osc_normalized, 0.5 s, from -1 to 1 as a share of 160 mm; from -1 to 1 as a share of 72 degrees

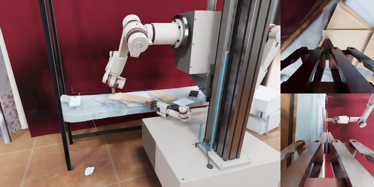R 328 206 29, 88 47 1, 0 -1 100, 2. L 601 418 37, 1 0 -100, -60 -80 0, 0. Camera -807 569 530, 91 -25 -34, -26 -97 0

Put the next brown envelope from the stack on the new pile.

[0.210, -0.666, 0.139, 0.001, 0.005, -0.324, 1.00, 0.000, 0.000, 0.000, 0.000, 0.000, 0.000, 1.00]
